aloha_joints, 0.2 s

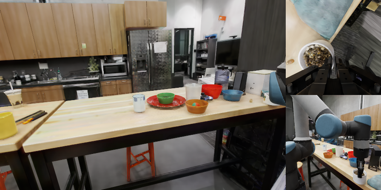R joints -252 -89 136 -137 -86 -3, 258 -312 69, 7 2 -100, -94 -34 -7, 6. Camera -30 708 327, 85 -44 -29, -47 -88 -6
[-4.405, -1.552, 2.373, -2.391, -1.502, -0.045, 0.08]

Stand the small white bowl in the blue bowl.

[-4.404, -1.568, 2.366, -2.368, -1.502, -0.045, 0.00]
